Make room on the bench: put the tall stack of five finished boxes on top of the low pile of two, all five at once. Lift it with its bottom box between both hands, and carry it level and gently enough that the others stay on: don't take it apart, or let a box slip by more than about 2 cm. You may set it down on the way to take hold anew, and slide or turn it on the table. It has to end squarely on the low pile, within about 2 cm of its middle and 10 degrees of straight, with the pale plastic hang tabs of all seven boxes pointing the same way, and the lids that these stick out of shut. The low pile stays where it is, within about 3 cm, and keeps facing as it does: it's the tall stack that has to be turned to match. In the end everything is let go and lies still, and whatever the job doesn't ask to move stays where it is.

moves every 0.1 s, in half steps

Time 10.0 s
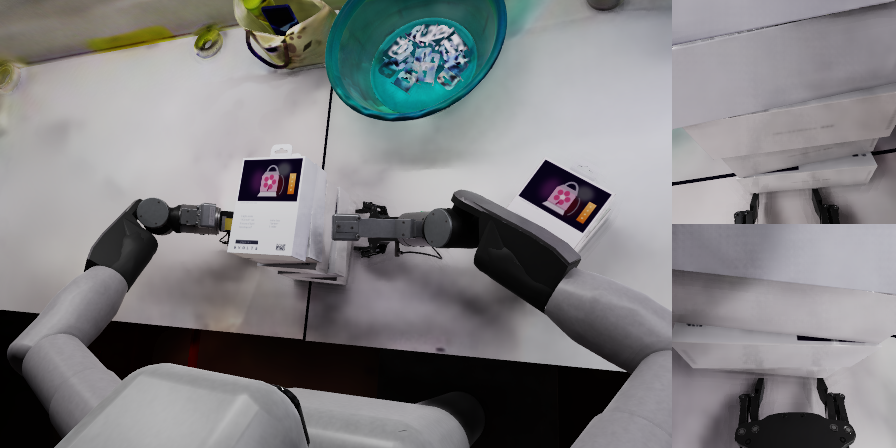C563 R423718315423560522514482597064e537668251 L388718321583555497486516402066e330635258

R487492508 L513494502
R486498505 L517500498500502500500
R488498503503500500500 L516500495503502500500
R487496500 L515498494
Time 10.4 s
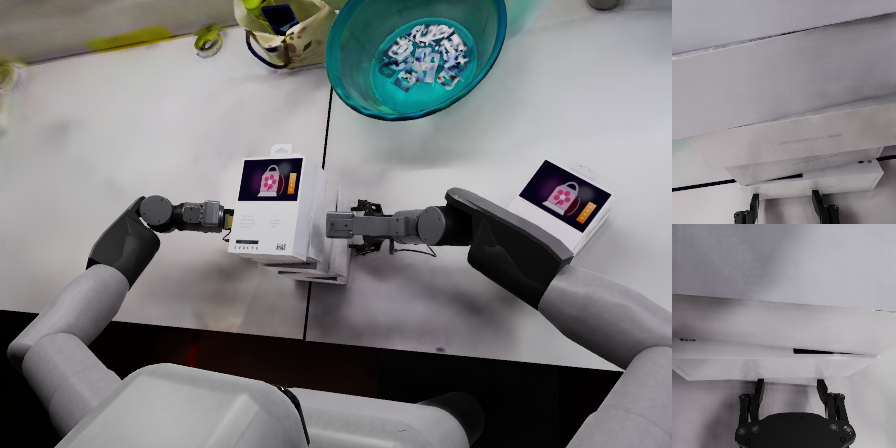C563 R421718316423560522514482597064e535668252 L390717321583555497485516402066e330635258

R486494495500498503500 L515498494501502498500
R486492495 L515498494
R486492495 L514498495
R486492495 L512498494
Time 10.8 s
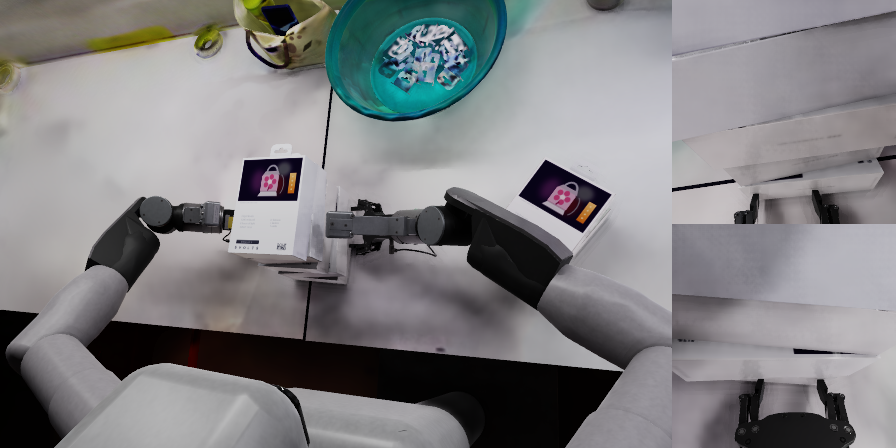C563 R421718316423560522514482597064e535668252 L391717321583556497486517402066e330634258

R488492493 L512498494
R488492493 L514498495
R488492493 L514498495
R488492493 L514498495
R488492493 L514498495
R488492493 L512498494
R488492493 L514498495
R488492493 L514498495
R488492493 L514498495
R488492493 L514498495
R485486494505496504500 L516494495502508497500
R483482492506492505500 L518492496505512494500
R483480492512492504500 L520490497512510494500
R482476494518492503500 L523488499518506493500
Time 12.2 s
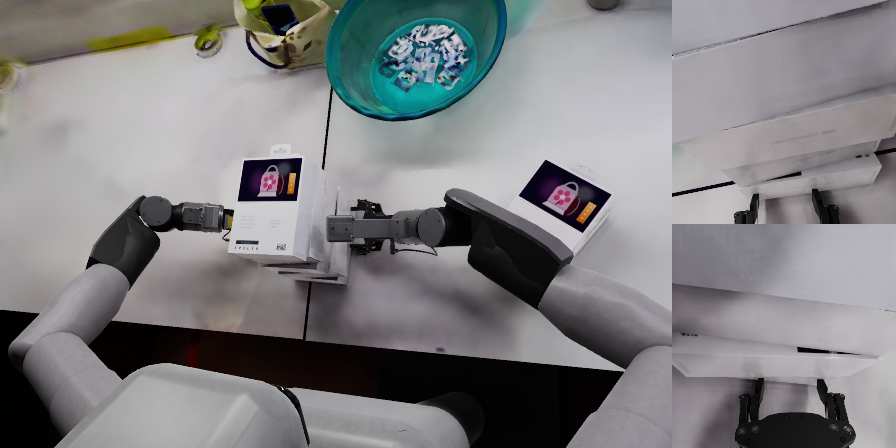C563 R421718317423560524511476596064e536668252 L390717322583555497482522404066e330635258

R482472491523494502500 L522484494523504492500
R480472490529496501500 L522482494527504490500
R480472487533496502500 L523482489530506490500
R480474487534496501500 L523482489533506489500
